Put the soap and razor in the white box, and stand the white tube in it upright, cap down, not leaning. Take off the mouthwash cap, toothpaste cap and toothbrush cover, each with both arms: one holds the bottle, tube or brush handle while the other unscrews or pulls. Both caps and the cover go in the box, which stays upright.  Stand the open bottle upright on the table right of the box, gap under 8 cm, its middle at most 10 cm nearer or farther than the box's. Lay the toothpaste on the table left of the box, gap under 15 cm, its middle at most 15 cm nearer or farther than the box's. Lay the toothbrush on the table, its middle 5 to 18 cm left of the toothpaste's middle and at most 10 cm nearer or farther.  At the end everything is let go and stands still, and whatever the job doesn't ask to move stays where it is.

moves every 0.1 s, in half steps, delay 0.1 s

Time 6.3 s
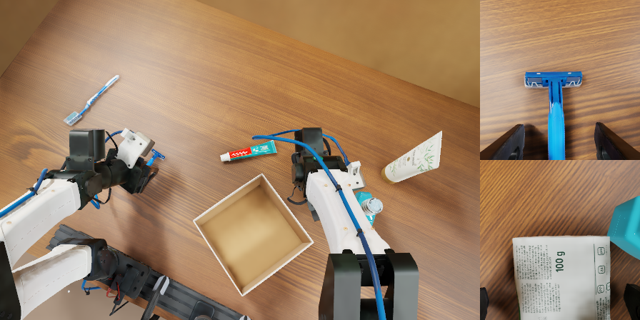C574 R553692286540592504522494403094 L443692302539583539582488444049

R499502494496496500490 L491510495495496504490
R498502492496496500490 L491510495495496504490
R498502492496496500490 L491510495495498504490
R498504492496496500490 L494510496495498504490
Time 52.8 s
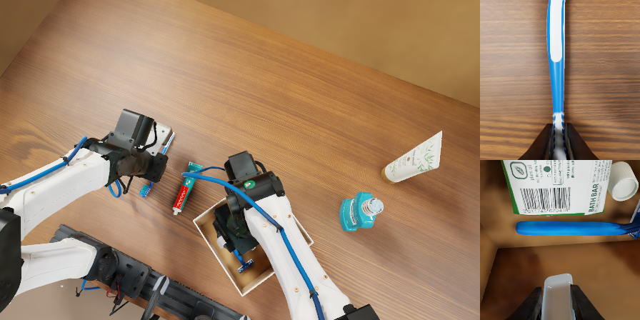C574 R492679255465590472555496417019 L448693303512596526593499463010

R500560462479504499500
R501550462479504499500
R500538464482504500500
R501532462482504500500
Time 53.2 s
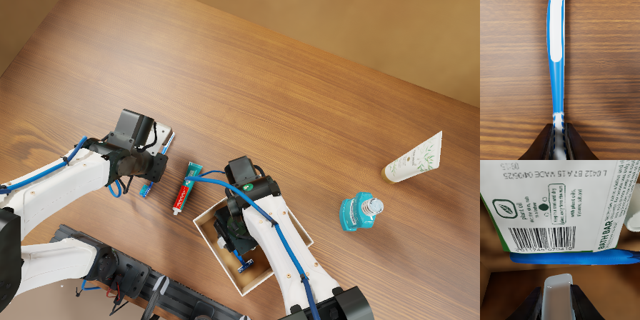C574 R492685255465590473554495416019 L448693303512596526593499463010

R501528462482504500500
R500526462482502500500
R500524464482502500500
R500524464482502500500
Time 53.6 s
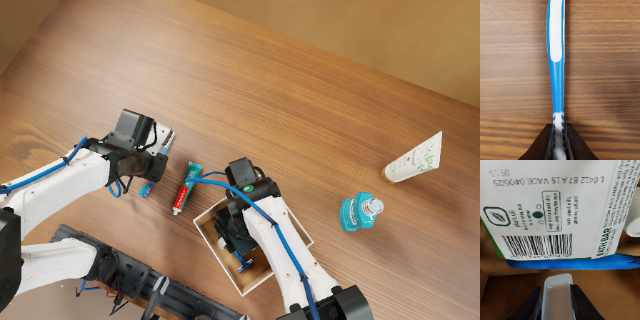C574 R492686255465589472554495416019 L448693303512596526593499463010

R499520471484502499500
R499512480489502501500
R497504490
R500502496
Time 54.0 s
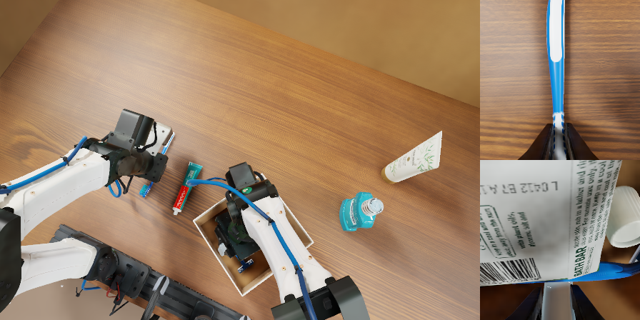C574 R492689251465588467553490416019 L448693303512596526593499463010

R499500498
hold
R500500500500500500514 L497500499501498502521
R500500500500500500513 L497500499501500502521
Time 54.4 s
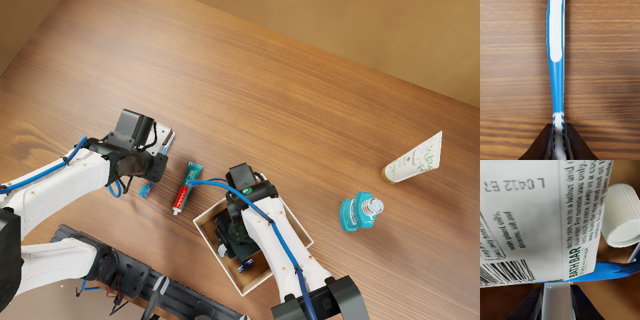C574 R492689251465587466553489416022 L448693303512596526593499462014

R505468515504502500508 L499470507504498500512
R510438531510504502500 L501438515510498497500
R519390540513502500500 L505398511513504498500
R525350552521500501500 L513364518521512497500
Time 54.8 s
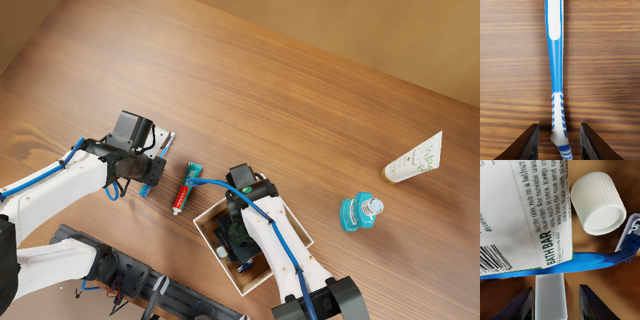C574 R493686249466586462552484416032 L447691300510597522593499462029

R542332544542482500500 L519366517525524497500
R556336528563462496500 L525386510523536498500
R580368499572446492509 L517430503514532502500
R599394485574440488509 L507460501508524503500
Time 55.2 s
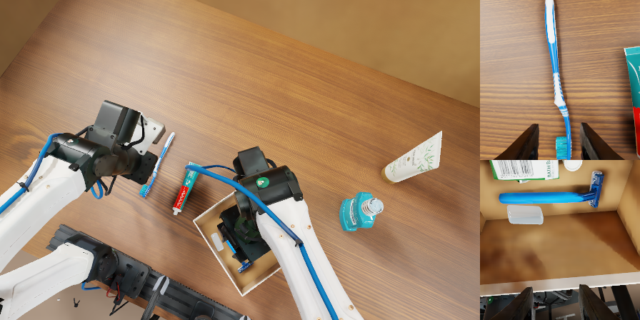C574 R497662251467590472559496420034 L447675299512596526588502453029

R628432489581448492512 L504472505507514501500
R648464493584454495508 L509472509508510498500
R657494499590462492511 L511472513508506498500
R654512496593466486508 L511472513507504497500
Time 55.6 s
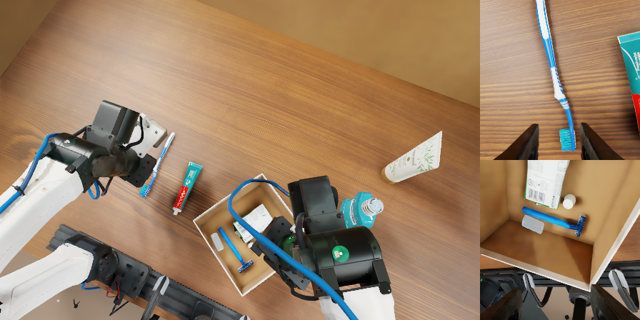C574 R517651249468595507572528437049 L447674297512596525584504447029

R646532489588468471511 L511472513509502496500
R633540486585468461508 L512472512509502496500
R621546488580464450510 L511474513507500497500
R612548492574460442507 L509482509
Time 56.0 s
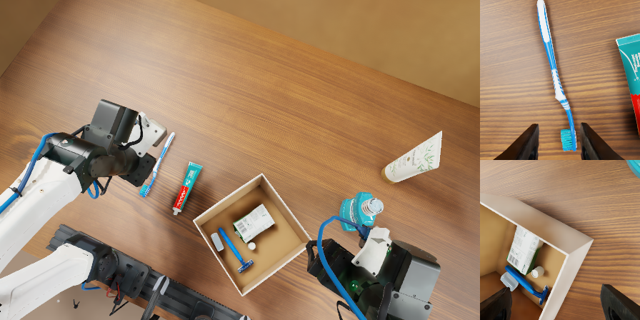C574 R543658249480584550579544457064 L447672298512596527584504446029

R597554498567454441509 L504492505
R585560501563450443506
R565552506562444445506
R546542509566442448500
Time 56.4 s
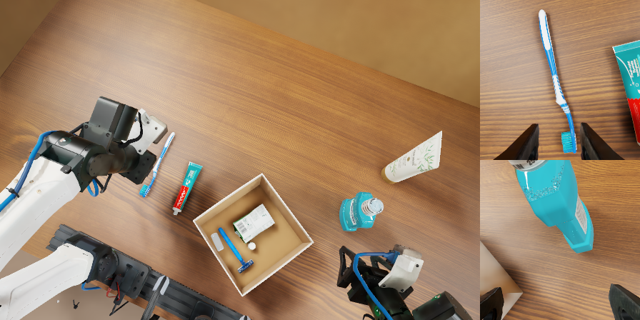C574 R564670248494566575594530481075 L448671299513595528584505446029

R523522507564448449500
R509510500560456453500
R488500512540468467500
R480500527523476478500
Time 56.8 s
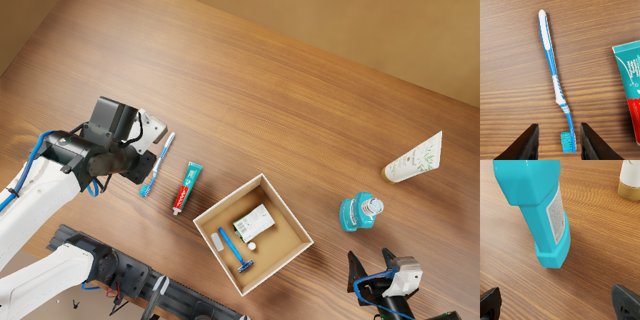C574 R571679249489544589599509508077 L448671299513595528584504446029

R489488528514488487500
R497484521509494496500
R503486510
R503490505
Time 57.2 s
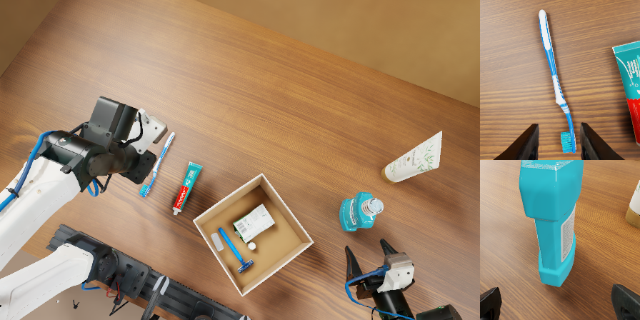C574 R569678253486538592599499515077 L448671299513595528584504446029

R502490504
R504490503
R504490505
R504490505
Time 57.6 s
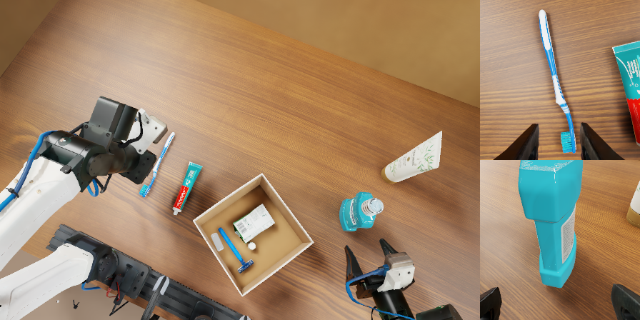C574 R569678253486537592599500515077 L448671299513595528584504446029

R504490505
R504492503
R504492505
R506492504
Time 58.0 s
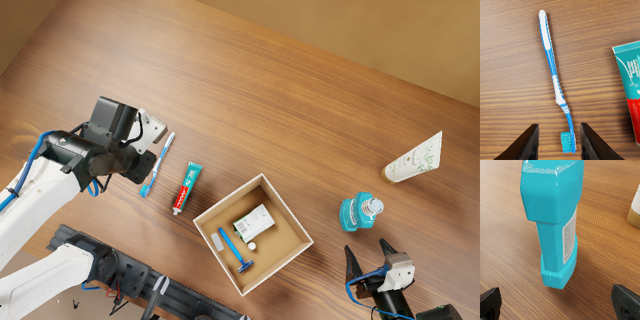C574 R569677253485537592599500516077 L448671299513595528584504446029

R504494503
R505494502
R505494502
R505494502
R503496501
hold
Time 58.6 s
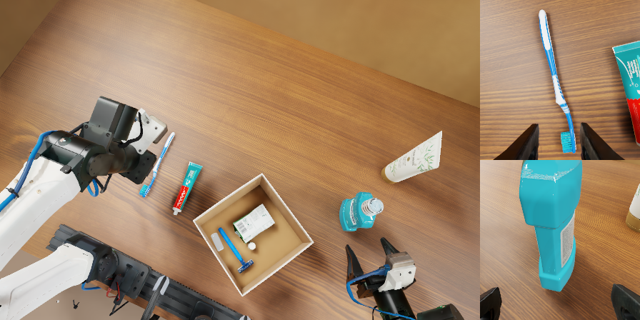C574 R570677253486536592599499516077 L448671299513595528584504446029

hold
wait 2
R491504504502498504500
R482510509505494506500
R477516518507492510500
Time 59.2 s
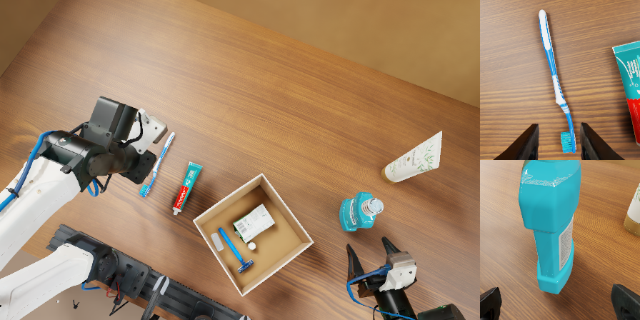C574 R570676254486535593599496516077 L448671299513595528584504446029

R469528519506492517500
R466536521503494521500
R465542519499496525500
R472542520494500525500
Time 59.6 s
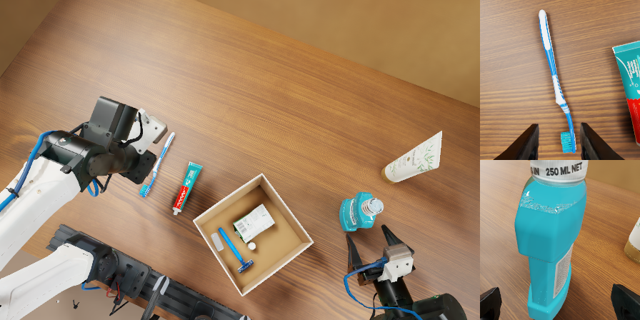C574 R569676260482526595597490522077 L448671299513595528584504446029

R480540523495502522500
R491532531497504517500
R501530539495506513500
R508526543494508512500
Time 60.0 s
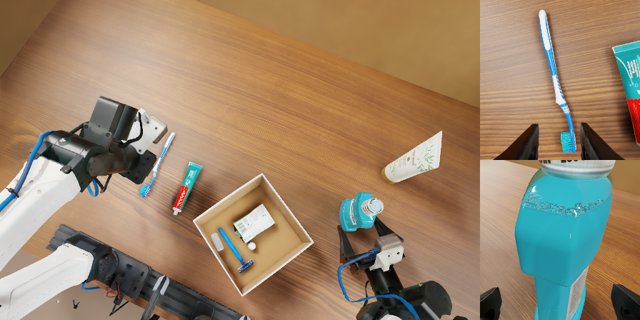C574 R566678266476522595596493525077 L448671299513595528584504446029

R507528541495510509500
R500532522492510511500
R495534507489512514500
R500524500489512510495
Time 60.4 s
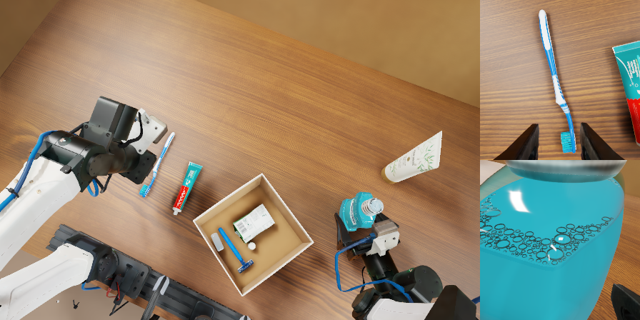C574 R566680272476520595596495526077 L448671299513595528584504446029

R500524496491510509495
R501522493492508506490
R501522493492508506490
R501522493492508506490
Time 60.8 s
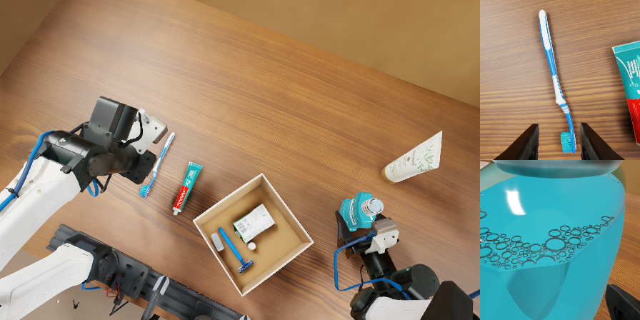C574 R566680273477520595597496525067 L448671299513595528584504446029

R501522493492508506490
R498518492493506503490
R497512493495504503490
R497506495496502502490
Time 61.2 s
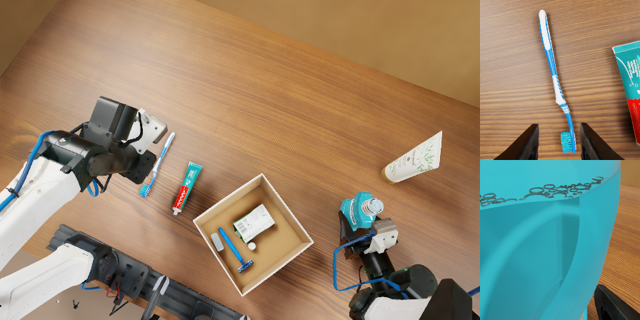C574 R566682272479522595598499522051 L448671299513595528584504446029

R499504498498500501490
R499502498500498500490
R497502499500498500490
R497502499500498500490
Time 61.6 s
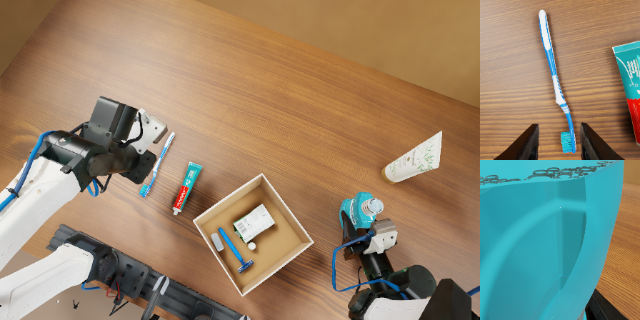C574 R566683272480523595598499521037 L448671299513595528584504446029

R499500498500500500490
R499500498500500500495
R497500499500500500495
R496486497500500500495 L521488501501514502500
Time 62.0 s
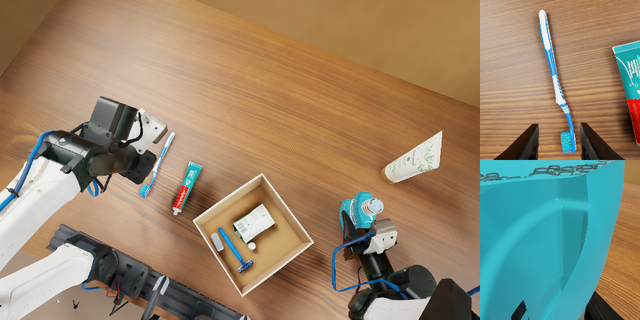C574 R566683272480523595598499521035 L448671299513595528584504446029

R496470497500500500505 L541478502500528504500
R473444513506482488500 L570458502504552509500
R451418533513466476500 L588446497506568513500
R419410562520444464500 L600432491511580514505
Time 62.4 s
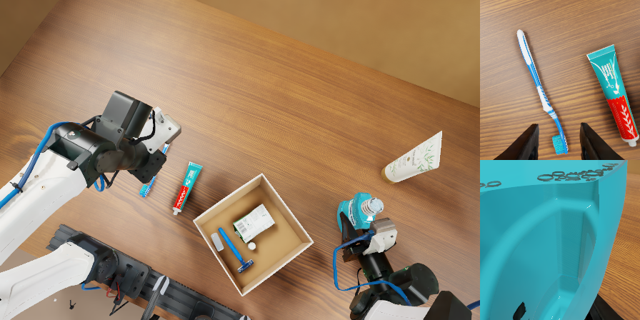C574 R561682271474530592597506525034 L458664298517595525569507428030

R403404585530430457500 L604428490514586515505
R402410592535426454500 L607426482516588514506
R405418584538430455500 L608428479516590514500
R422422569540440458500 L608426474518590514505
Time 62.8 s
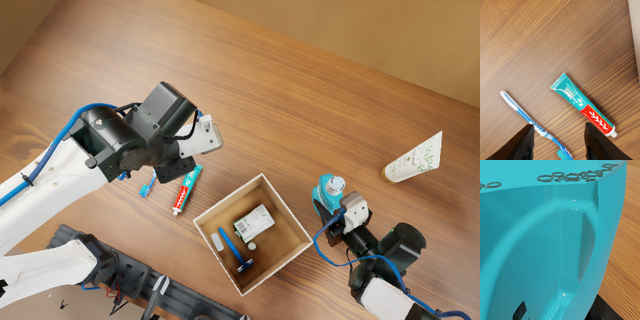C574 R546679281451535580584497554034 L475652295522595523534514407037

R435422558541446465500 L609424472520590515500
R458434542535460472500 L609422472524592513506
R473444535533470477500 L609422474526592512505
R486448527529480486500 L608426474528590513508
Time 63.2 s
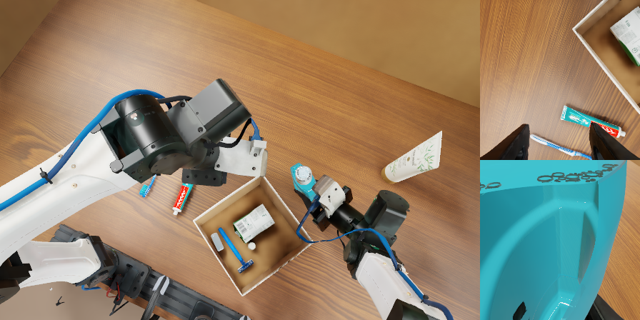C574 R536677286438539568568483571034 L494637290527594520486524404044

R494448525525486492500 L609432476530590512506
R498448523522490496500 L601448475531592514508
R499448525521492497500 L597464475530592516506
R499448525520492499500 L580498481523586520507
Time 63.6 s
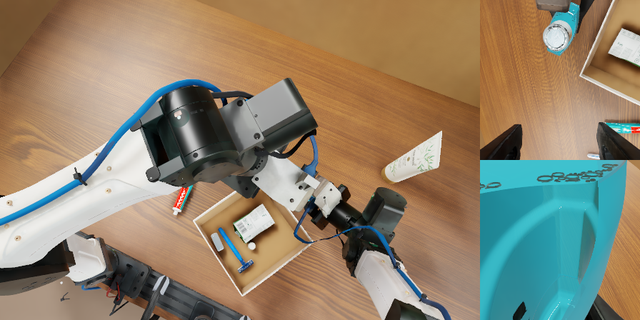C574 R535677287437540567565478573034 L514623284532593519439536429056

R499448525520492499500 L570524488516582523500
R498454519518492500500 L551554495509566522500
R495464509513494500500 L544568499504554518500
R495474504509494500500 L525550501501534511500
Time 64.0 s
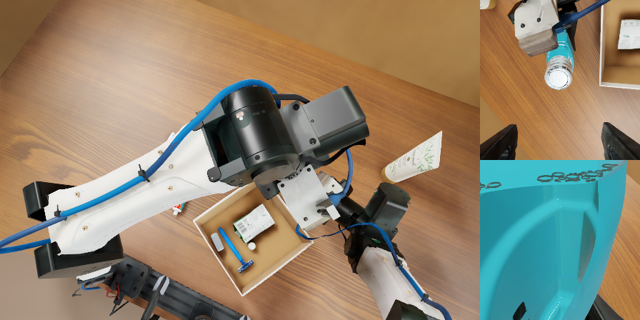C574 R535674289436537568563475573034 L523627283529594516417533455059

R497480504506496499500 L507534505501520506500
R499484503506498499500 L501528502497510504500
R500492500 L497524499497506504500
L496514497
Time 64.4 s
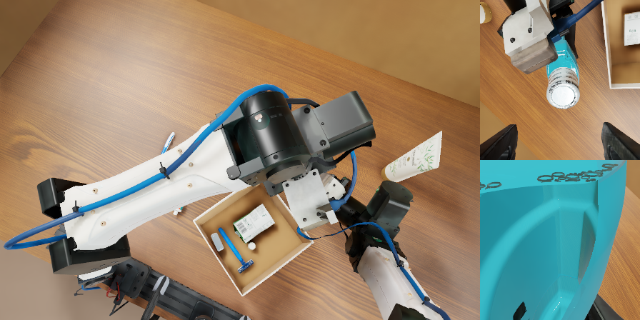C574 R535671290435534568562472574034 L526631284528595515412532464059

L495510498
L495508498
L495506498
L496500495
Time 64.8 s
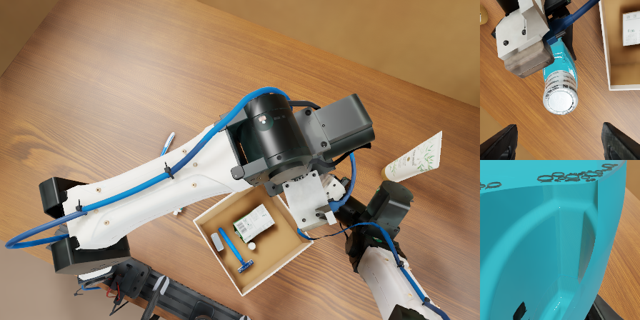C574 R535671290435534568561472574034 L526632284527595514411530465059

L496496497
L497496499
hold
hold
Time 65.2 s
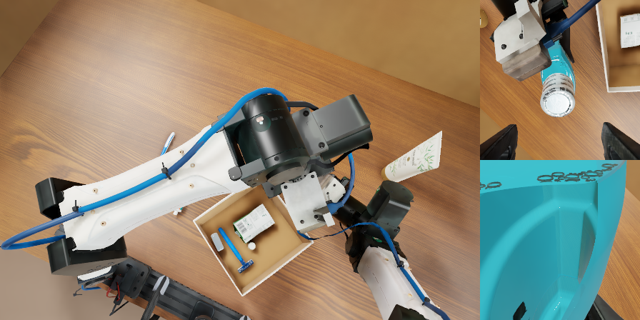C574 R535670290435534568561471574034 L525632283528595513411531466059

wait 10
L504520503502498504500
L509538505503498507500
L513552505504498509500
L516558506506498508500
